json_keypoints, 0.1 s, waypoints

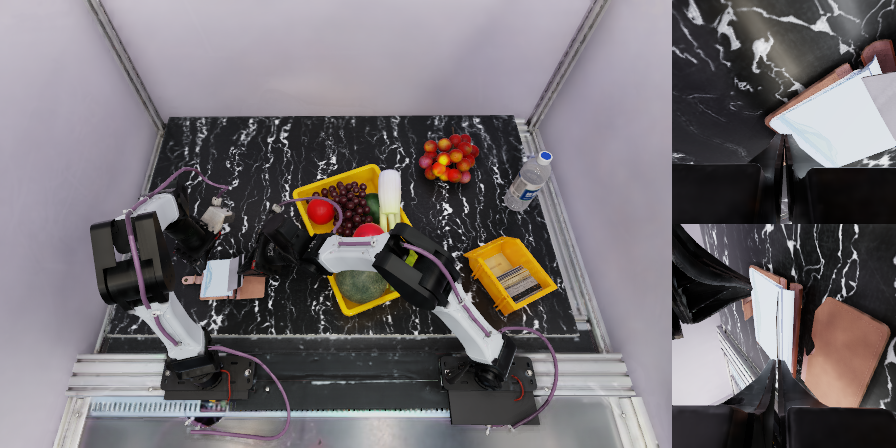R 237 250 46, 20 80 -56, 3 -58 -82, 1. L 257 363 15, 1 -18 -98, -55 -82 15, 0. Camera -172 14 963, 50 1 -86, 0 -100 -1
{"right": {"points": [212.3, 154.3, 113.2, 236.5, 256.4, 54.1, 237.0, 244.5, 37.4]}, "left": {"points": [255.3, 385.5, 132.9, 251.4, 355.1, 16.5, 262.4, 371.5, 13.5]}}

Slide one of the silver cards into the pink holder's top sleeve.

{"right": {"points": [204.1, 150.5, 117.5, 230.8, 251.5, 57.5, 231.3, 239.8, 41.3]}, "left": {"points": [256.5, 385.3, 133.2, 251.4, 355.1, 16.8, 262.3, 371.6, 13.7]}}
